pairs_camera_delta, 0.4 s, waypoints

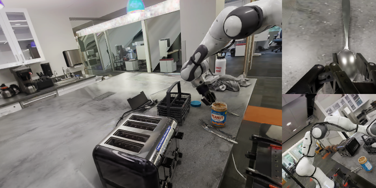R 484 83 947, 51 85 -13, -72 34 -60, 37. Camera 502, -14 -92 -35

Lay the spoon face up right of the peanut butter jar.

position x=-2 y=+1 z=-1 rotation rx=-0.3 ry=+1.3 rz=+1.1 grip=-37
